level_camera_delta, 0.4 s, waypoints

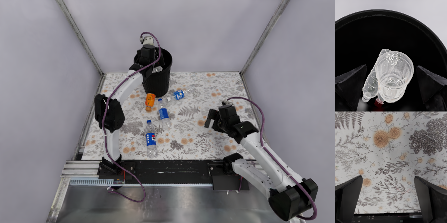R 246 725 336, -5 78 62, 96 22 -20, 88. L -92 576 706, 4 31 95, 99 -14 0, 82. Camera 855, -1 86 51, 100 1 0

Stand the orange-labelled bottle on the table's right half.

R500500500500500500501 L502503508504498502502
